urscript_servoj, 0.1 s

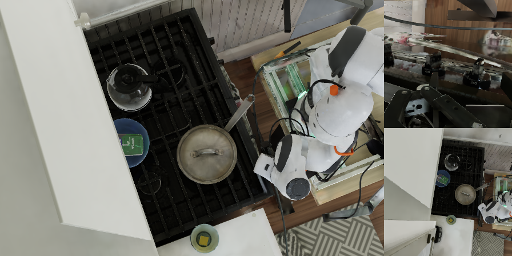R joints -4 -6 39 -172 -26 146 58, 203 80 12, -7 -42 -90, -6 91 -42, 82. Camera 559 264 1640, -9 -23 -97, -93 37 0
servoj([-0.0611, -0.1104, 0.6844, -3.0021, -0.4605, 2.5497, 1.0051])
rq_move(16)

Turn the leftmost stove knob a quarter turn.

servoj([-0.1037, 0.0257, 0.7024, -2.9695, -0.7118, 2.5948, 1.2678])
rq_move(17)
